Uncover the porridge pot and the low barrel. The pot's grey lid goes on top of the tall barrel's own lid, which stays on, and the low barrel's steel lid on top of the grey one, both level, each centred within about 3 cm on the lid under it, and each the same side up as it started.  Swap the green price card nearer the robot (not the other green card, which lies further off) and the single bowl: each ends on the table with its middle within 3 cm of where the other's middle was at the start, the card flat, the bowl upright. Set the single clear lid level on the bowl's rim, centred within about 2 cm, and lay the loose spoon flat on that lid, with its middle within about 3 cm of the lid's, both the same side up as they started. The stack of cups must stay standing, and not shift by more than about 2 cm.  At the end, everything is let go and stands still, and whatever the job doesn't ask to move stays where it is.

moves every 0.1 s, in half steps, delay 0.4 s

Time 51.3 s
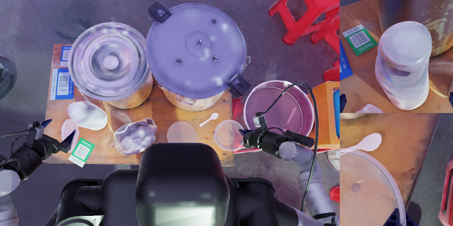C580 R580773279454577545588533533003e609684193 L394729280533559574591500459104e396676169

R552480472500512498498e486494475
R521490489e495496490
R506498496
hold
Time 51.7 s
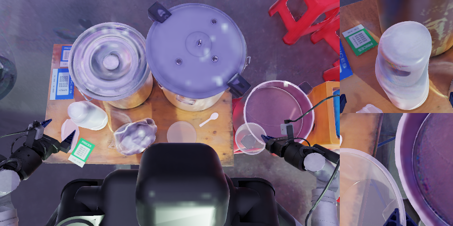C580 R602765272465577552593532516003e603683182 L394729280533559574591500459104e396676169

hold
hold
L500452500500500500471
L500404500500500500471
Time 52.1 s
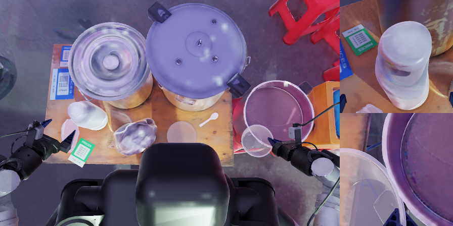C580 R606764270467578554594532512003e602683180 L394729280533559574591500459104e395675169

L498382500500502502482
L500386500e492470499
L498386500e490472503
L498382502
L498384500
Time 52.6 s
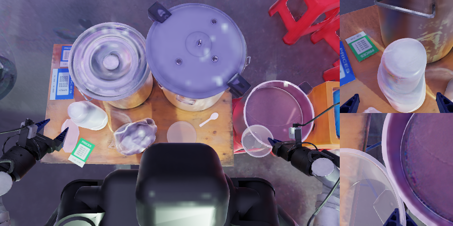C580 R606764269467578554594532512002e602682180 L394717280533559574591499460076e394671168

L496384500
L496430500
L496478500
L498500500
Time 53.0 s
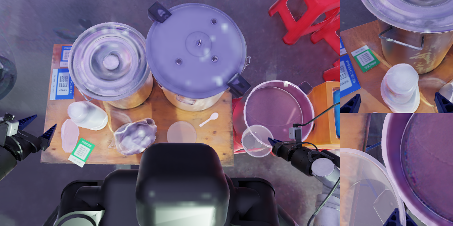C580 R606764269467578554594532512002e602682180 L395694280534559573591499459075e392663169

hold
hold
hold
L500502502e500504500
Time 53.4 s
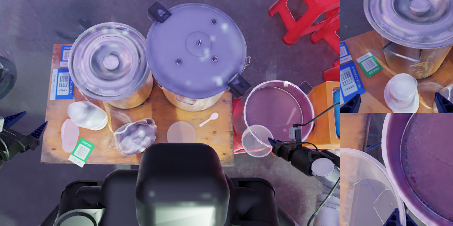C580 R606764269467578554594532512002e602682180 L394682280533559574591500459075e390659171

L504508506500500496500e496512504
L511518515499500492500e489524515
L518528525497500488500e482534525
L526534532495504486500e476542536
L537540540495506486500e473548546
L543542549495506484500e472552556
L554544554493506484500e472552566
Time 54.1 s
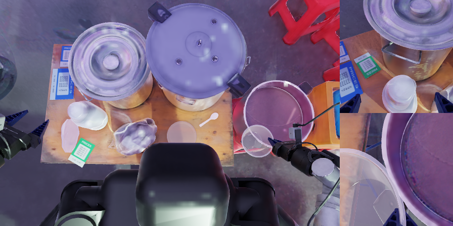C580 R606764269467578554594532512002e602682180 L395684282535558573592496460075e388662173

L560542558491508487500e473550576
L568540561491510491500e474544586
L575536565489510493500e476538594
L579530563490510497500e481530600
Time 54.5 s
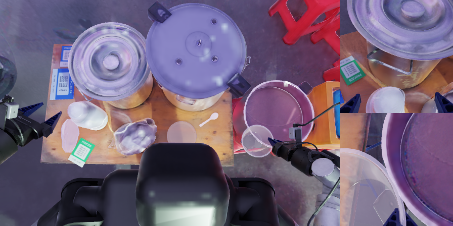C580 R606764269467578554594532512002e602682180 L402693291542558570590485458075e383671183

L577524563492510503500e485520601
L572520561492510507500e491510601
L568514559495508510500e495502599
L560506556497504512500e498494592
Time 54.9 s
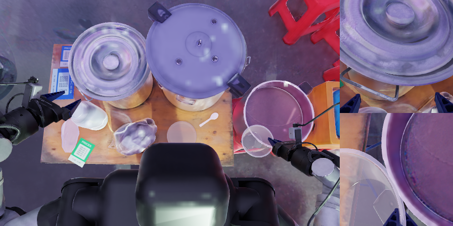C580 R606764269467578554594532512002e602682180 L417702305550560562586476455075e378679202

L554502552499502514500e502486586
L544496551501500516500e503478578
L535492548503500518500e505474570
L527488544505498518500e506472560
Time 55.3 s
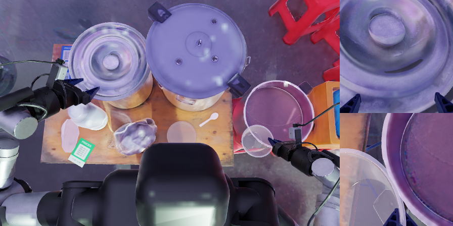C580 R606764269467578554594532512002e602682180 L428705316548566558585479453075e376681220

L521488539507496514500e507474550
L514486533507496512500e507476540
L510486525505496512500e506478532
L505488520505498510500e504482524
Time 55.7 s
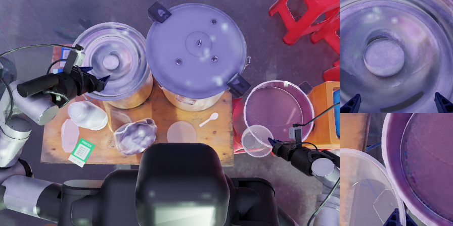C580 R606764269467578554594532512002e602682180 L436704326540570559588489453075e377677235

L503494512e503490512
L500498504e500496504
hold
hold
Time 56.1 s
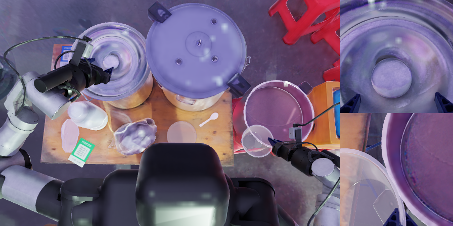C580 R606764269467578554594532512002e602682180 L438702332532571563590498456075e378672243

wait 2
L503520514500498500500e506514506
L507566538e519544513
L515610547e529566516
L516602531e527556510
L509552511e512526503
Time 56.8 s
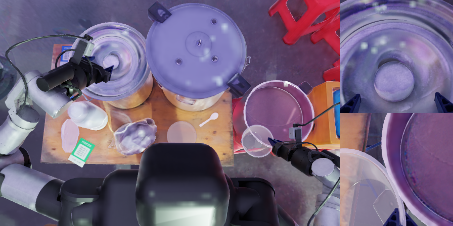C580 R606764269467578554594532512002e602682180 L438702334531571564590500456075e379672244

L502512502
hold
hold
hold
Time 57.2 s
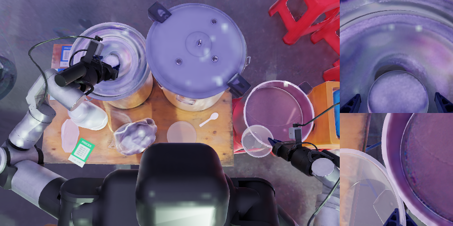C580 R606764269467578554594532512002e602682180 L441718341530571564590500457075e383681247

L500500500500500500460
L500500500500500500460
L500500500500500500460
L500500500500500500460
L500500500500500500460
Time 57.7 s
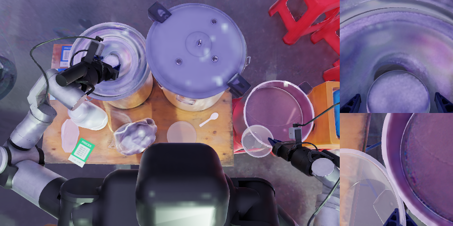C580 R606764269467578554594532512002e602682180 L441719341530571564590500457068e383682247

L500500500500500500460
hold
hold
hold
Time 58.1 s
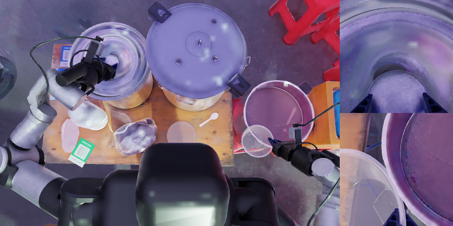C580 R606764269467578554594532512002e602682180 L441719341530571564590500457051e383681247

hold
L484488503e496492496
L454464507e485474491
L445452512e483468489
L467468512e492482495
L492490505
L498496502
L500496502
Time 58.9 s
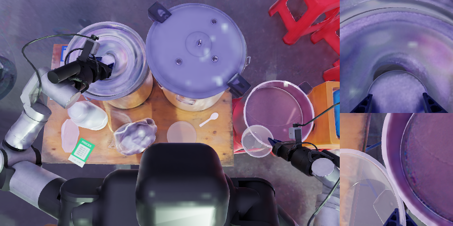C580 R606764269467578554594532512002e602682180 L436715341531571563590500456051e382679246

L500496502
L500496502
L498496502
L500496502
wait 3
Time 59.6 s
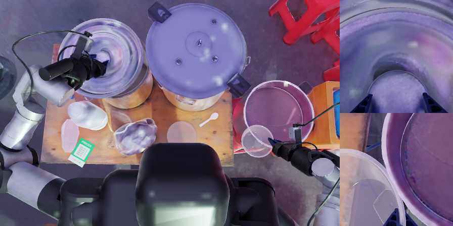C580 R606764269467578554594532512002e602682180 L433713342530571563590500457051e381677245

L497490510e503500508
L490464531502498500490e514500527
L485432551e526496550
L490402563502500498490e539488571
L506386558500506494490e550478581
L525386542497512490490e554468580
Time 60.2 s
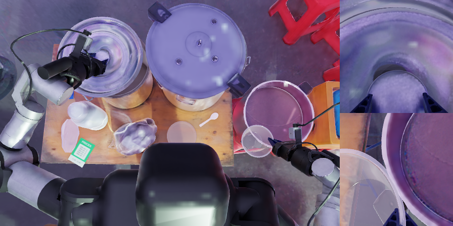C580 R606764269467578554594532512002e602682180 L433711344530571564590500457051e382677247

L540396523495516488490e553464571
L543416507495518488490e546466555
L532446500497514492490e530476534
L512480499498506496490e513490513
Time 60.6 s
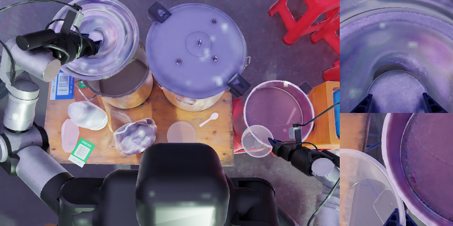C580 R606764269467578554594532512002e602682180 L432693354533571562589498455051e389674260

hold
hold
hold
hold
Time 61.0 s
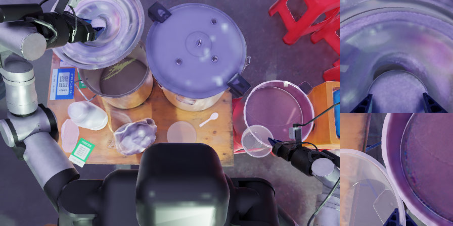C580 R606764269467578554594532512002e602682180 L439679356543570557584492446051e397669270

L524498502500504500490e511500507
L589494510500514496490e538496529
L671490512502528494490e574488551
L737482502502540496490e607476565
L769474477504546502490e631460563
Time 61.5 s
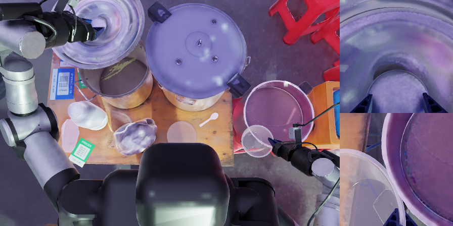C580 R606764269467578554594532512002e602682180 L440678356544570556583491445051e399668272

L773470451507546508490e640448550
L742476435509542513490e632446531
L688484435511532513490e607452515
L611492456509520509490e566470503
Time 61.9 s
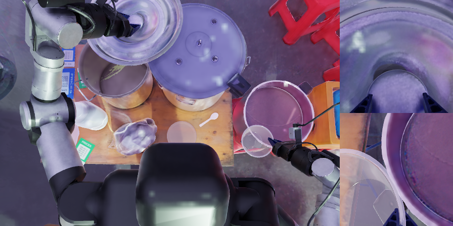C580 R606764269467578554594532512002e602682180 L477676357557568546569490429051e414665281

L541500483502506506490e526486500
L506502500
hold
hold
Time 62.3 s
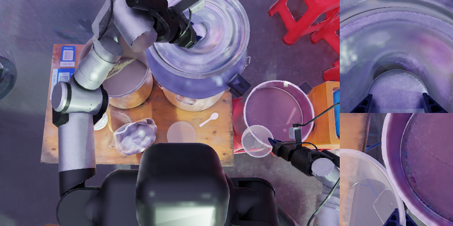C580 R606764269467578554594532512002e602682180 L522671345563570534548499412051e438656287

hold
hold
hold
L498524502500500504490e498512500
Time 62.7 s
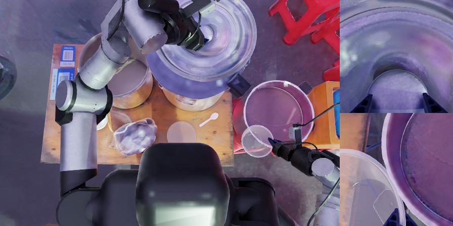C580 R606764269467578554594532512002e602682180 L525671343562571533547500412051e441655287

L498568502501500512490e500528500
L500584498499502514490e500534500
L502548494499502508490e500520500
L500510498
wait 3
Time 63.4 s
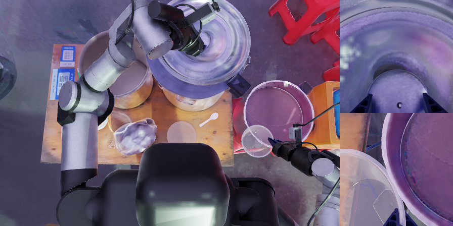C580 R606764269467578554594532512002e602682180 L524682344557575533547503412051e441658287

hold
L500502500e498502500
L500504500e498504500
L500506500e498504500
L500506500e498504500
L500504500
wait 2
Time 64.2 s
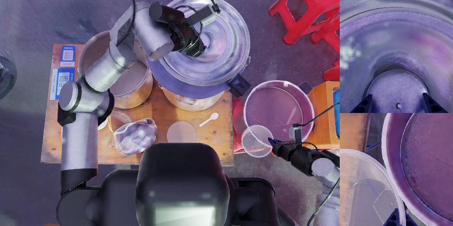C580 R606764269467578554594532512002e602682180 L524682344557575533547504412051e441659287

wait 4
L500502500500500500522
L500502500500500500522
L500502500500500500519
hold
hold
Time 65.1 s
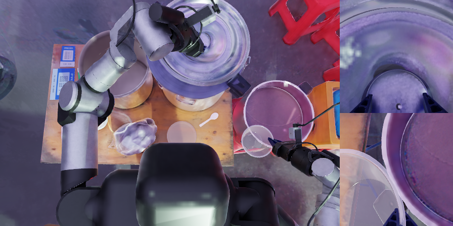C580 R606764269467578554594532512002e602682180 L524683344557575533547504412051e441659287

hold
hold
hold
hold
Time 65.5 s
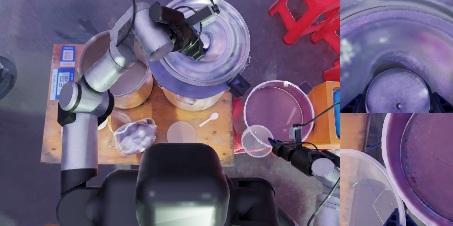C580 R606764269467578554594532512002e602682180 L524683344557575533547503412071e441659287

L496466498500500500525
L492434497500500500525
L485428493500500498514
L479444489
L475454488
L475452488
L483470493
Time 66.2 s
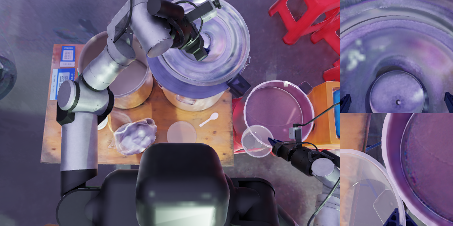C580 R606764269467578554594532512002e602682180 L523675343557575533546503412095e441655287

L494488498
hold
hold
L492500507500498498500e492504501
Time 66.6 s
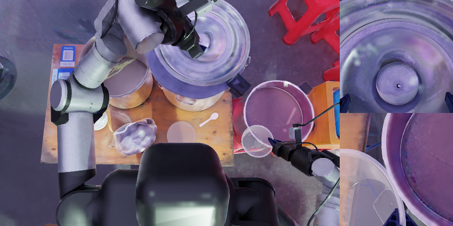C580 R606764269467578554594532512002e602682180 L519666341558575533547503412095e439650287

L470504526499490492500e472516500
L434508555499478482500e444534498
L395516577498468474500e417550492
L360522590500460470500e396560479
L326530592502454470500e383564462
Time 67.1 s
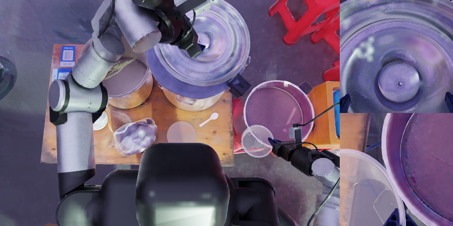C580 R606764269467578554594532512002e602682180 L517666341558574534548502412095e437651287

L295534584506450474500e376562444
L274534568509448479500e377552426
L268528544513448487500e382540412
L273520522516452495500e391524403
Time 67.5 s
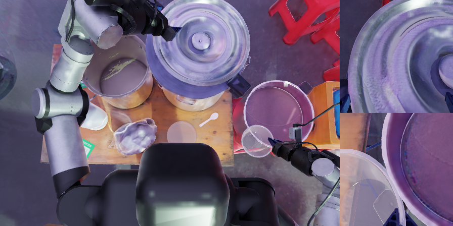C580 R606764269467578554594532512002e602682180 L494668357561563548567491426095e420660283

L296512500516458501500e407508402
L324502484514466505500e423494405
L360496476513474511500e440482416
L396490477511482511500e457478433
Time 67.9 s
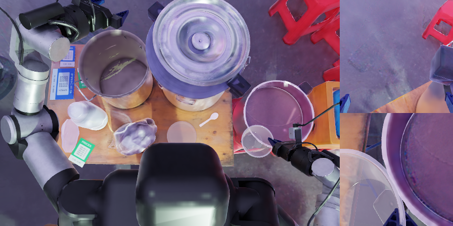C580 R606764269467578554594532512002e602682180 L449674370546550573588486454095e396669268

L433492481509488509500e470480450
L463494487504494506500e484488469
L485498493e493496488
hold
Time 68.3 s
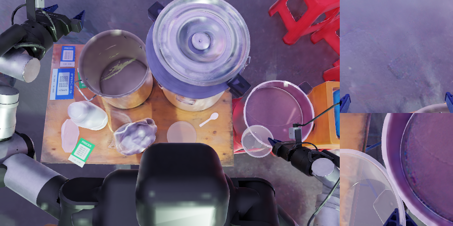C580 R606764269467578554594532512002e602682180 L415673367526543586596493474095e381668251

hold
hold
hold
L496504500e500502498
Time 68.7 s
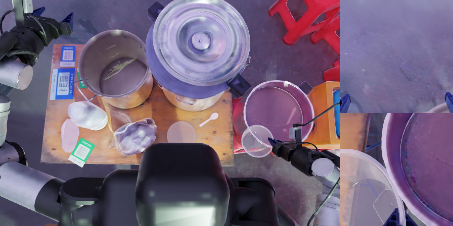C580 R606764269467578554594532512002e602682180 L408672365521542588597497478095e378665245

L484518501500496502500e497506492
L468538502500490502500e495510486
L452558499500488504500e494514478
L439576494498486506500e492518470
L427590487497484508500e492518464
L420600479497486510500e491520457
